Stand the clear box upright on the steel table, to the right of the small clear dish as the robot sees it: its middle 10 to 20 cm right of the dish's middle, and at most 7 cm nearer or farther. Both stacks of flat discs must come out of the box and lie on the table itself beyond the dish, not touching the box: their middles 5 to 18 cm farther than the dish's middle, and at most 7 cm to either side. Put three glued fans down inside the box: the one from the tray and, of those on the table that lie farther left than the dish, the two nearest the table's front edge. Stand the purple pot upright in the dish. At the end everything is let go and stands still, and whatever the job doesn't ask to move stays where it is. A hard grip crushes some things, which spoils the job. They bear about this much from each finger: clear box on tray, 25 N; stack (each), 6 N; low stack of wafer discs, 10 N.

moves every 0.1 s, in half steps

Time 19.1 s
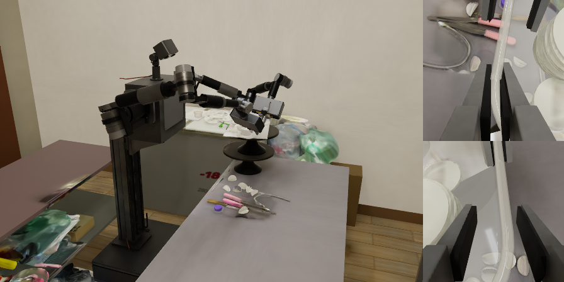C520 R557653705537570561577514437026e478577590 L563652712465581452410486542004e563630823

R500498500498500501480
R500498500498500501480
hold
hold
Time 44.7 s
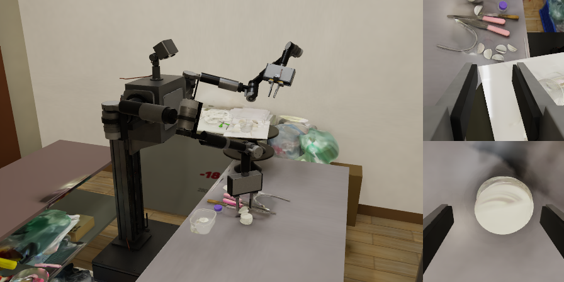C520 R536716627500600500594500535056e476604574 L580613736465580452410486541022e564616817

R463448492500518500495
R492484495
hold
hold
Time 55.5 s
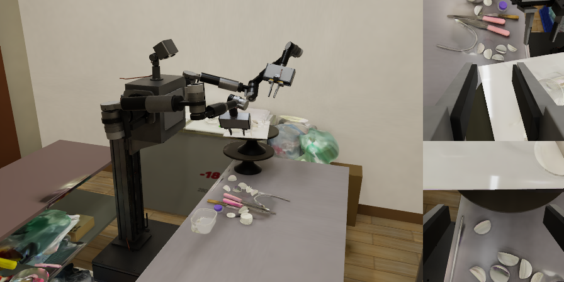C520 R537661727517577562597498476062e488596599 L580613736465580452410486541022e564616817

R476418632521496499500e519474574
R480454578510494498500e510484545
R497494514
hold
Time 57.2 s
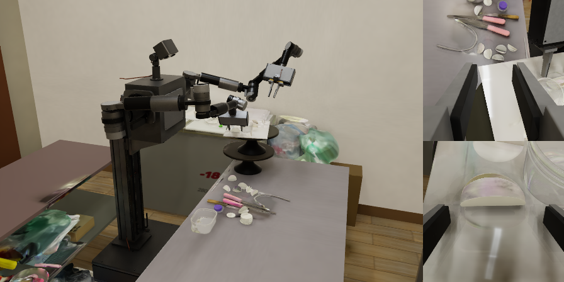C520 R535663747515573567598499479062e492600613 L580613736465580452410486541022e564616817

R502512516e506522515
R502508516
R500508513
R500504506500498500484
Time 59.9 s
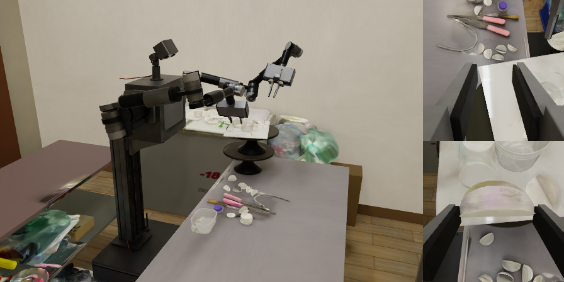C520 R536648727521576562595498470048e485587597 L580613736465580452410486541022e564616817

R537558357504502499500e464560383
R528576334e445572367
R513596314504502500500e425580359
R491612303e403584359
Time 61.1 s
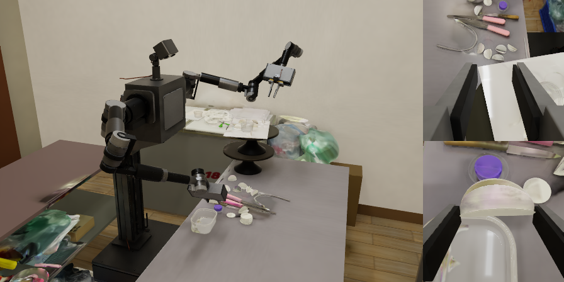C520 R502711626521576561595498469048e416621537 L580613736465580452410486541022e564616817

R424542443e420496487
R454524468e453496494
R481510488e480498499
R495502498
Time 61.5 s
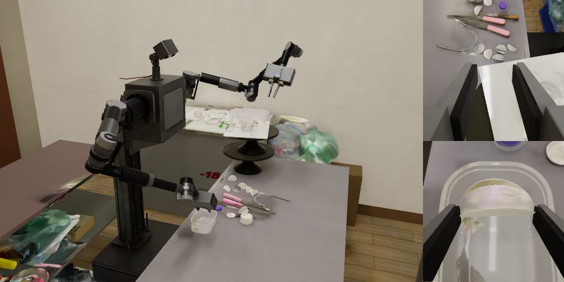C520 R493715620521577561595499468048e407621535 L580613736465580452410486541022e564616817

hold
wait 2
R501510502498502501500
R504520505
R502524506500502500500
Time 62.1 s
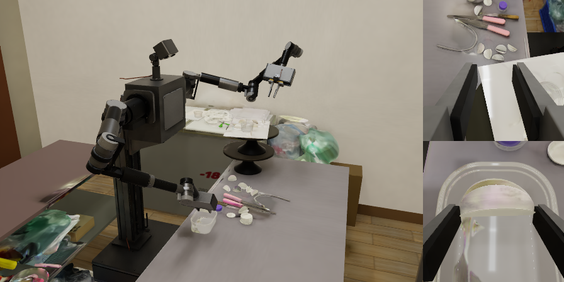C520 R494717621522577560594499467048e408622535 L580613736465580452410486541022e564616817

R500526506
R500526506
R501524508
R501524508
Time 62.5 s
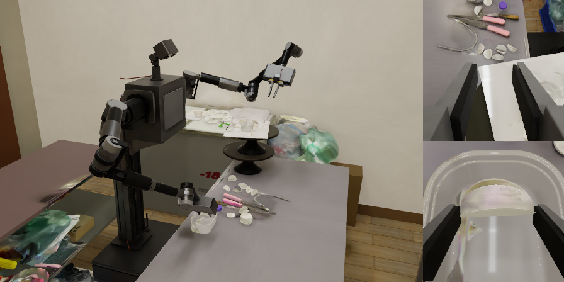C520 R494722622522577560594499466048e410624536 L580613736465580452410486541022e564616817

R501524508
R500522506
R502522506
R502524506
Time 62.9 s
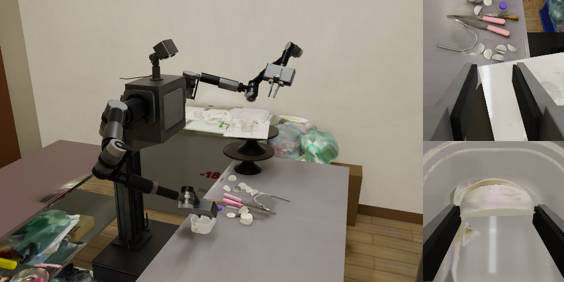C520 R495727624522577560594499466048e412627537 L580613736465580452410486541022e564616817

R501522508
R500518506
R501514504
R501508502498500501508
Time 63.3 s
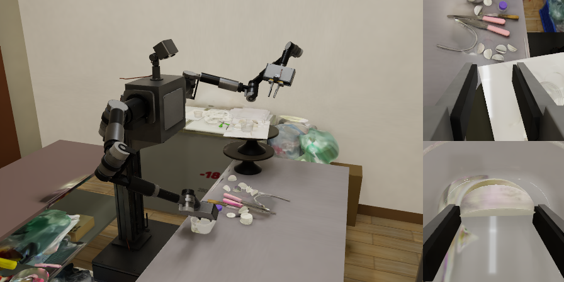C520 R495731625522577560594499466050e413629537 L580613736465580452410486541022e564616817

R501502502498500501508
hold
hold
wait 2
R499492496
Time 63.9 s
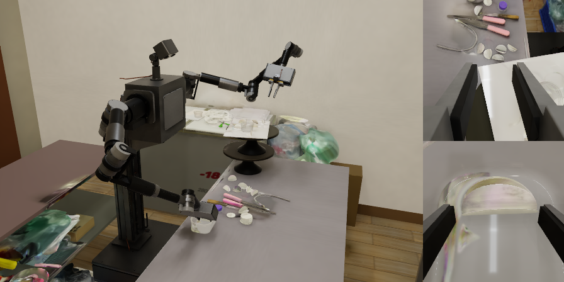C520 R495731625522577560594500466055e414628537 L580613736465580452410486541022e564616817

R496484495
R496464489
R496446482
R497438480
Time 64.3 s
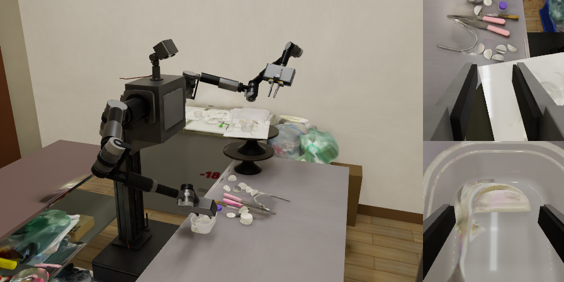C520 R493723623521578560594500467055e411624536 L580613736465580452410486541022e564616817

R497436480
R508426516496488500506
R521418550489474500506
R531412567486468497500
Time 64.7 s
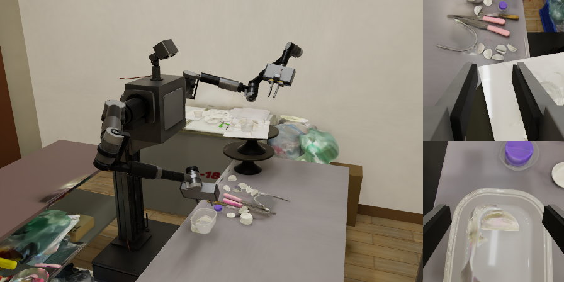C520 R495708627513581558597500478060e415618536 L580613736465580452410486541022e564616817

R531412567484468497500
R519448540491480499500
R509484512497494499500
hold
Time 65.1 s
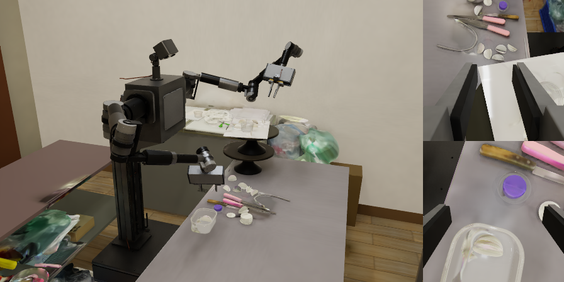C520 R498698635508583555599497490060e426613539 L580613736465580452410486541022e564616817

hold
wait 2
R505502502e505502502
R520510508497496499500e526508507
R539520518496492500500e554514519
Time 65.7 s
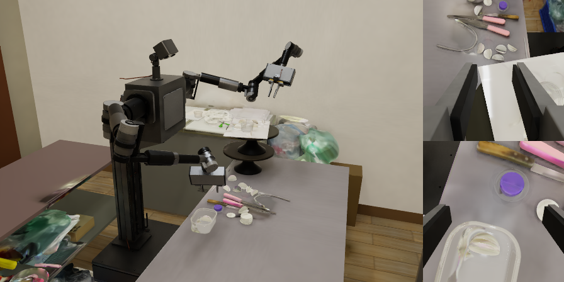C520 R501700635507584553600497491060e430614540 L580613736465580452410486541022e564616817

R555530533494490500500e580520532
R569536549491488499500e601528548
R578542567491486499500e615536564
R584544589491484499500e622542583
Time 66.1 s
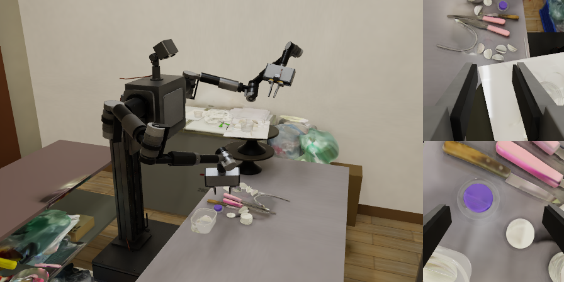C520 R517708646503588548600496500060e451620551 L580613736465580452410486541022e564616817

R583546610491482499500e625546603
R578542631493482498500e621550620
R567540648493482498500e611550634
R553534662496482500500e599548647
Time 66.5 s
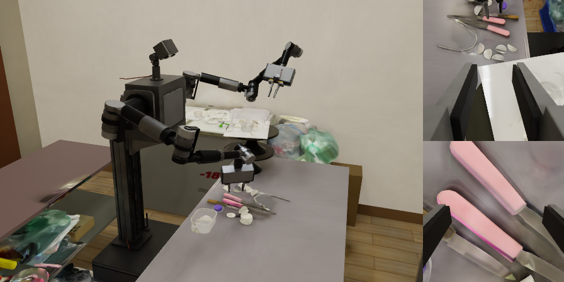C520 R533717672498591542599496513060e475630576 L580613736465580452410486541022e564616817

R539528671496484501500e583544655
R523522673496486501500e566540657
R506516668499486503500e549534650
R493510656499488503500e532526639
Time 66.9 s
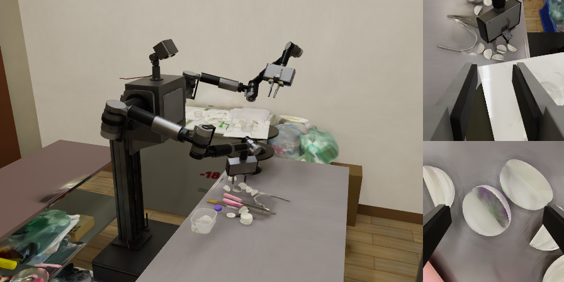C520 R537722706493592539597497523060e488638606 L580613736465580452410486541022e564616817

R486504635499490503500e520520623
R482500613501492504500e511514600
R484500583501494502500e504508575
R488500549e501504544
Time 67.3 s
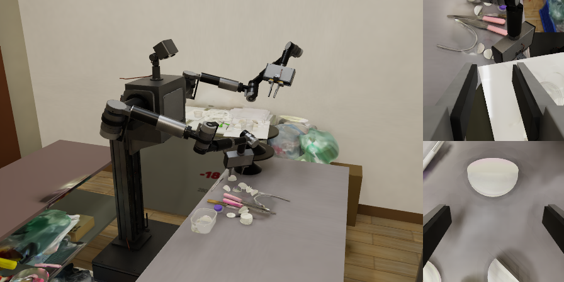C520 R534722727490592539596499528060e490640625 L580613736465580452410486541022e564616817

R494500519e500502517
hold
hold
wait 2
R498508507
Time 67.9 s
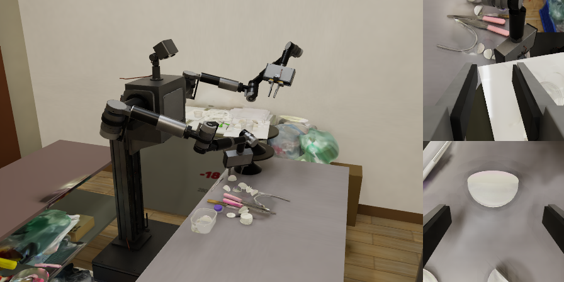C520 R534722728490592539596499529060e490641628 L580613736465580452410486541022e564616817

R495518515
R491522516499500503500
R491522516
R493522515
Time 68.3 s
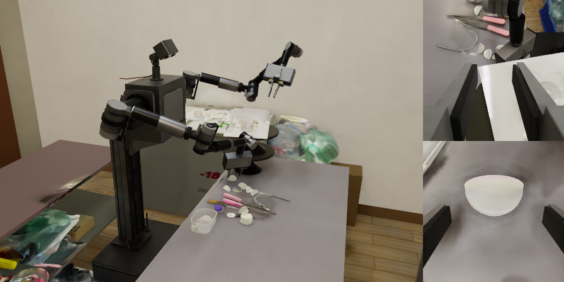C520 R533727731489592538596500528060e490643631 L580613736465580452410486541022e564616817

R493522515
R494522513e490526512
R495522510e489526510
R495518510
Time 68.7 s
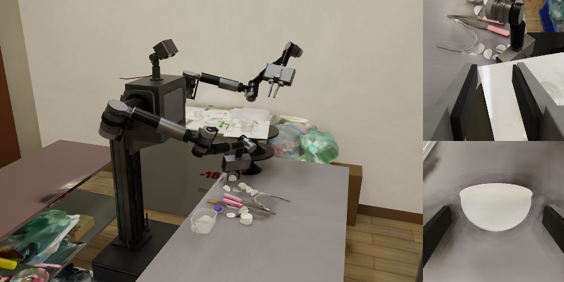C520 R532731733489592538596500528060e488647633 L580613736465580452410486541022e564616817

R496514508
R499508503500500500486
R501502502500500500486
R500500500500500500494
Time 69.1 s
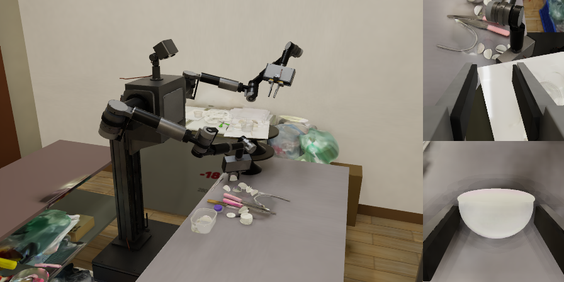C520 R532732734489592539596500527049e488648634 L580613736465580452410486541022e564616817

hold
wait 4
R498492501
R498484501
R500452500
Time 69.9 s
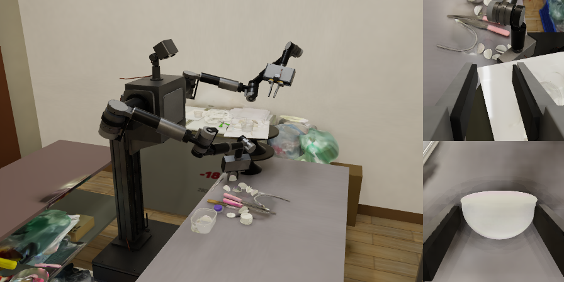C520 R531731733488592538596501527048e488648634 L580613736465580452410486541022e564616817

R500424500
R506450498e507486489
R500500500500500500500
R500500500
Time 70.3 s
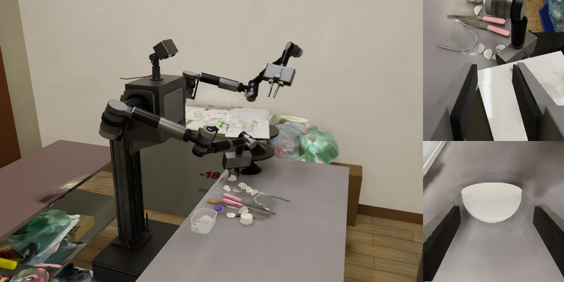C520 R533725732490592538597501525048e489646632 L580613736465580452410486541022e564616817

R498500488
R490514497
R499508498e499502503
hold
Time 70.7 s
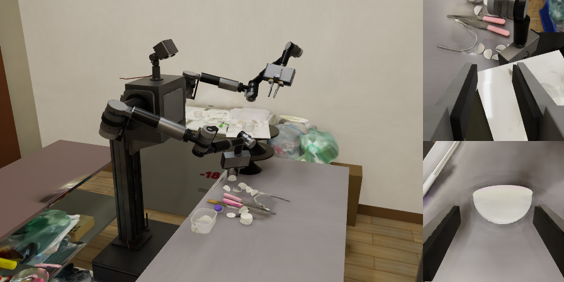C520 R531726732489592537597501526048e489646631 L580613736465580452410486541022e564616817

hold
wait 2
R498498501511498507500e493516488
R502492495536496512500e479548454
R513486483555500512500e462572426
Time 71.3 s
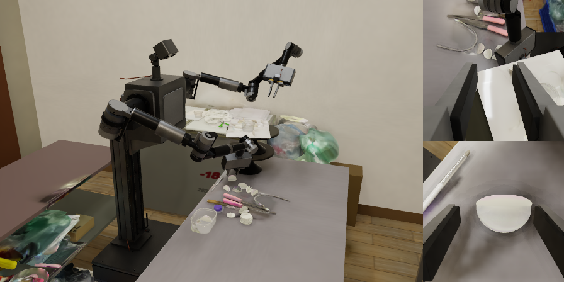C520 R531724732483583553596501529048e487651626 L580613736465580452410486541022e564616817

R519490472543504508500e464562437
R511498483518504504500e482528475
R505500496
hold
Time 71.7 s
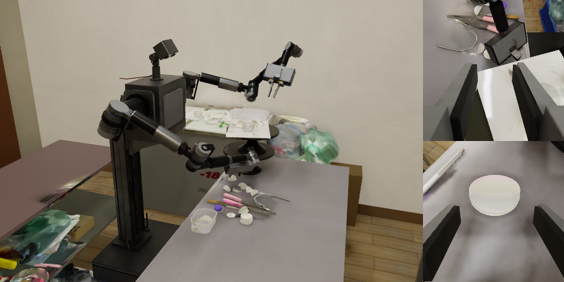C520 R533724728482575563596499527048e483658619 L580613736465580452410486541022e564616817

hold
hold
R496508508500500500514
R495516515500500500514
R492518520
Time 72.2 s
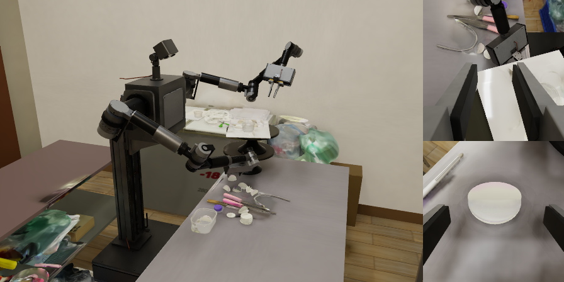C520 R533725730482575564596499527062e482659621 L580613736465580452410486541022e564616817

R492518520
R494518517
R494518517
R495518517
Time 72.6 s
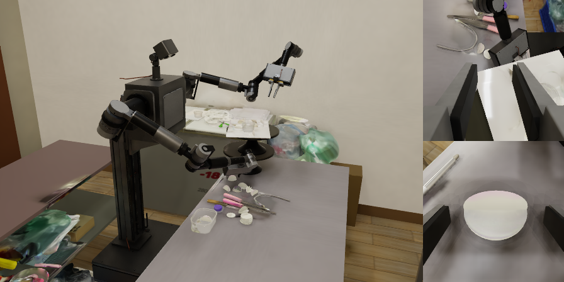C520 R532729734482575564596499527062e482660624 L580613736465580452410486541022e564616817

R495518515
R496514512
R497512510
R498506505500500500484
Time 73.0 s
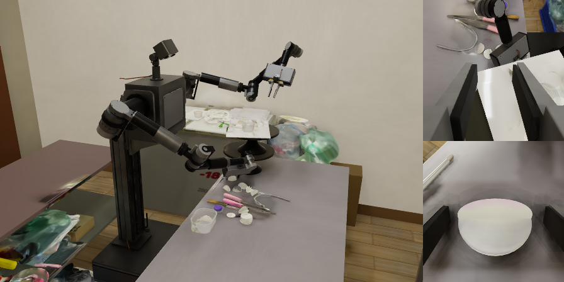C520 R531732736482575564596500527062e481661626 L580613736465580452410486541022e564616817

R498500501500500500484
R500502500500498500494
hold
hold
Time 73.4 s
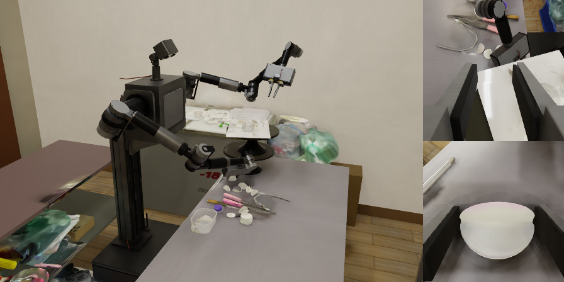C520 R531732737481574564596500528048e481661627 L580613736465580452410486541022e564616817

hold
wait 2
R500492494
R500484487
R496452467
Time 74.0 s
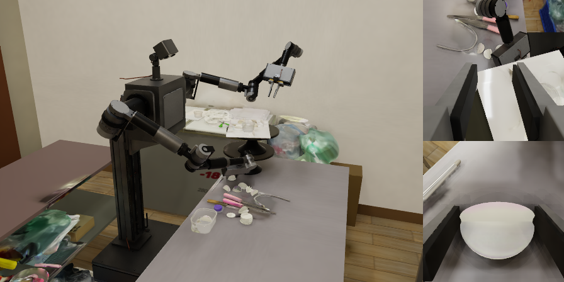C520 R529729735481574564596500529048e481661625 L580613736465580452410486541022e564616817

R495424451
R500452466
R502490489
hold
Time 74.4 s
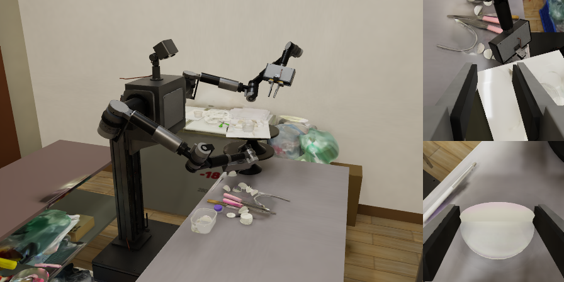C520 R530721729482575564596500528048e482657616 L580613736465580452410486541022e564616817

hold
hold
R502500489e500496487
R506504457498500494500e499484456
R509510416498500488500e497466416
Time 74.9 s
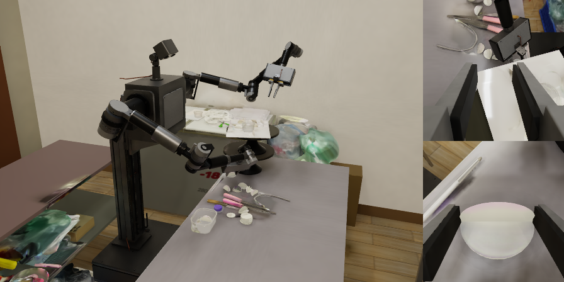C520 R529722725483575564596497528048e482655610 L580613736465580452410486541022e564616817

R507514369495500487500e490446380
R497516331493500488500e478426354
R483512302494504489500e460406338
R465506278494512496500e438388331
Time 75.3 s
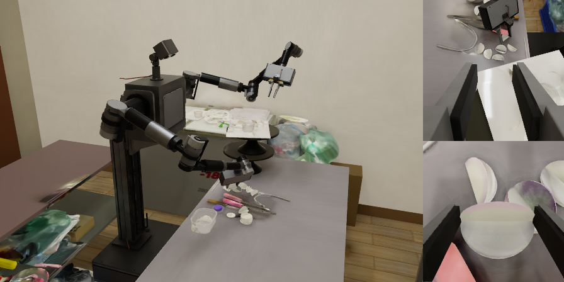C520 R527724690490578562596490527048e475639581 L580613736465580452410486541022e564616817

R445498269494520500500e411378334
R429490272497530503500e386374346
R417482286500538506500e366378366
R409476305503544508500e352390388
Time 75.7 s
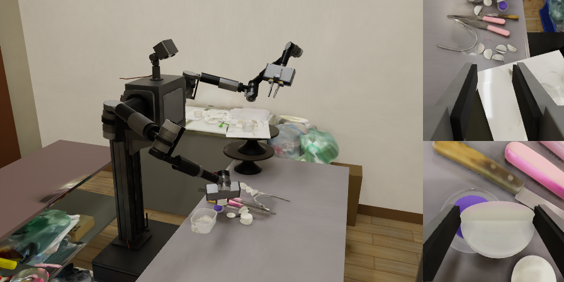C520 R512721645503577563600493504048e452615552 L580613736465580452410486541022e564616817

R408472336505548507500e349406413
R412476370505546509500e357426435
R424480404507540506500e378446458
R444484433506532504500e405464473
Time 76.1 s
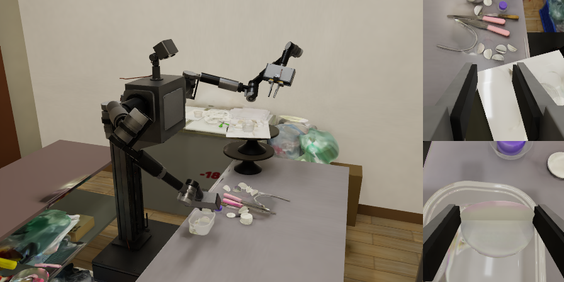C520 R495717621519575563596499472048e426601539 L580613736465580452410486541022e564616817

R465490462503520503500e441480485
R488496485501508502500e477492496
hold
hold
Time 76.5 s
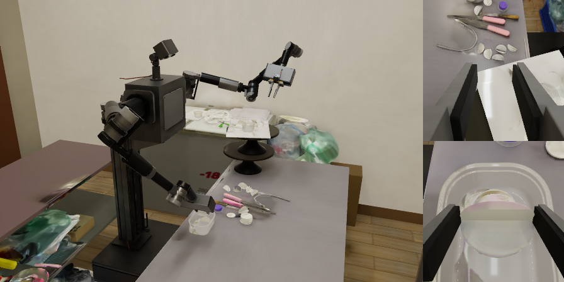C520 R492716617522575563594500466048e419599537 L580613736465580452410486541022e564616817

hold
hold
R499512503
R499522503501500497500
R500526504e492538495
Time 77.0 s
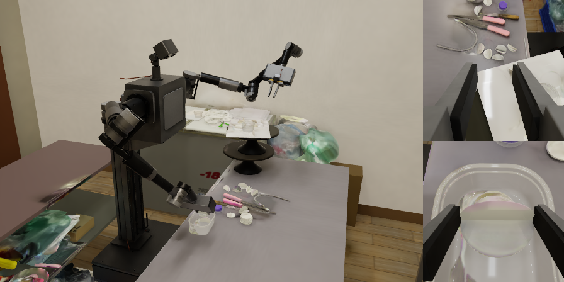C520 R492718618523574563594499467048e420601537 L580613736465580452410486541022e564616817

R500526504e492540495
R502524506
R500524506
R500524506
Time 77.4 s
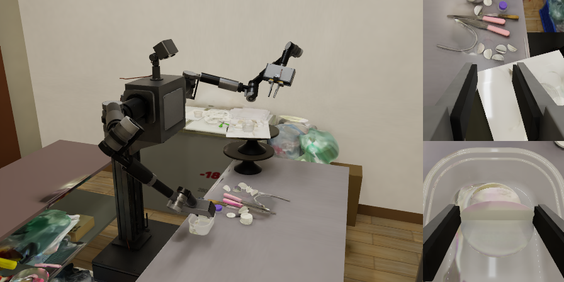C520 R492723619523574563594499466048e419607537 L580613736465580452410486541022e564616817

R500524506e499534498
R503524508e497536499
R502524510
R501524508
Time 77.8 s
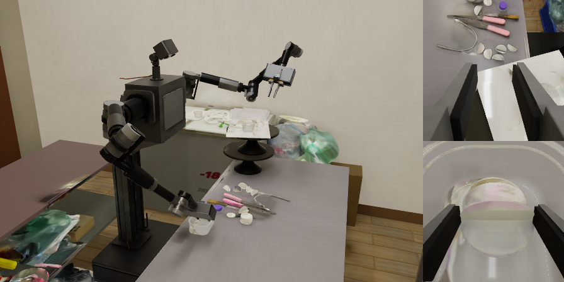C520 R493728620523574563594499466048e420612537 L580613736465580452410486541022e564616817

R503522508
R502516506
R500514504
R499508503500498500508
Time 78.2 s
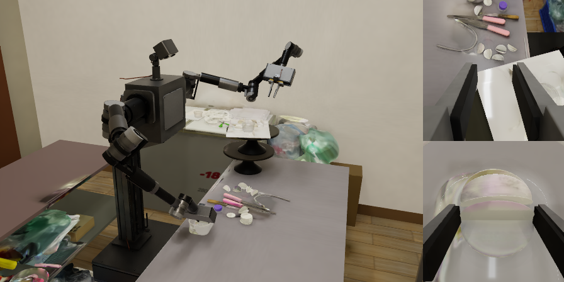C520 R493731621523574563594499467050e421615537 L580613736465580452410486541022e564616817

R499502503500498500508e496510500
Re493508498
hold
hold
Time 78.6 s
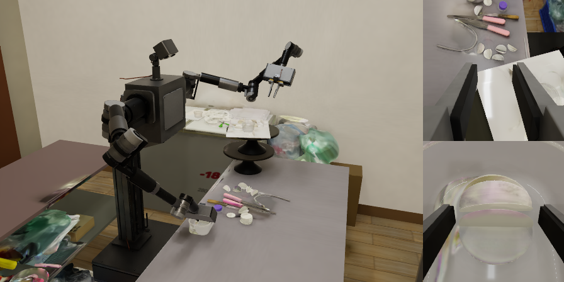C520 R494731622523574563595498468055e421616537 L580613736465580452410486541022e564616817

hold
R499492496
R498486494
R497464486
R496444482
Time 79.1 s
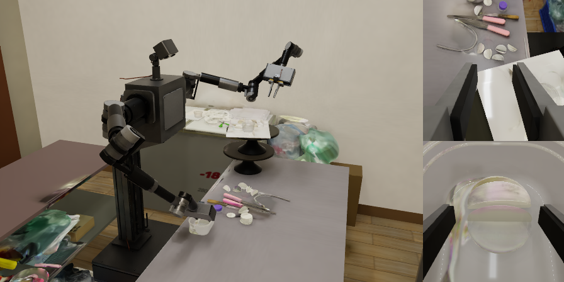C520 R492726620522574563595499467055e419612537 L580613736465580452410486541022e564616817

R496436478
R496436478
R509428514489510506506
R521418550481520513506
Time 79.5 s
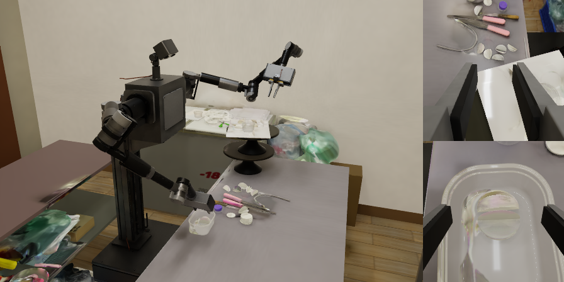C520 R492713620523578558592502460060e416601537 L580613736465580452410486541022e564616817

R513446540488508507500
R503484509
hold
hold
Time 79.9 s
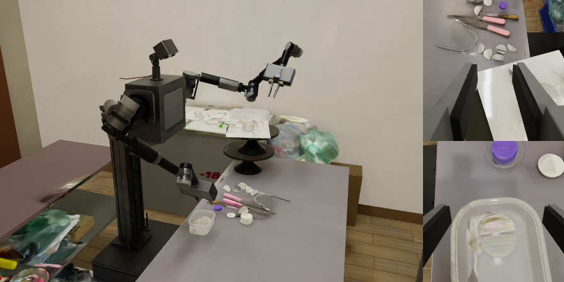C520 R494707624523580555591502459061e423592539 L580613736465580452410486541022e564616817

hold
R501500502e504500500
R501504508499498503500e515502505
R502510516496494508500e531506508
R505514524495492510500e547510512
R508518529494492513500e560512518
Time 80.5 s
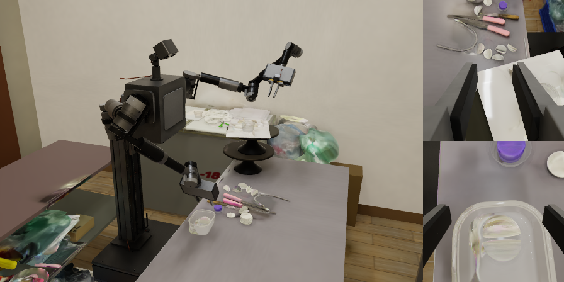C520 R494710627516583553593506463061e429593541 L580613736465580452410486541022e564616817

R509524535491490516500e571518525
R513528542489490517500e581524530
R517530547485490518500e588530538
R519532553483492517500e592536547
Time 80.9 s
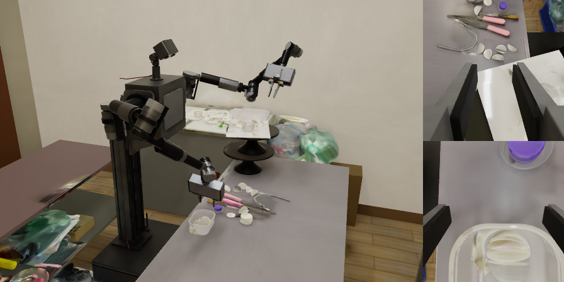C520 R497716635501589545593516467061e446598548 L580613736465580452410486541022e564616817

R527534561482494515500e595542555
R530534566480496514500e596548565
R535532572477500513500e593554572
R539528582478504510500e589560580
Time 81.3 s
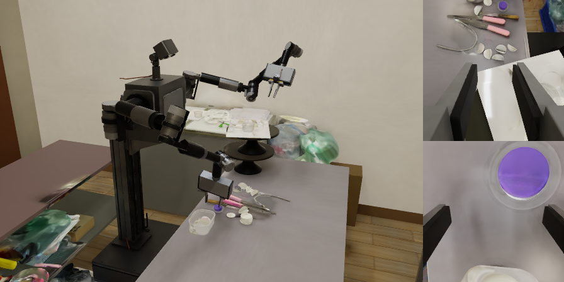C520 R504723647491595530591520464061e465608562 L580613736465580452410486541022e564616817

R541524589479508506500e581562587
R542520596478512504500e575564594
R540514603481516501500e566564599
R537508606482520498500e556562601
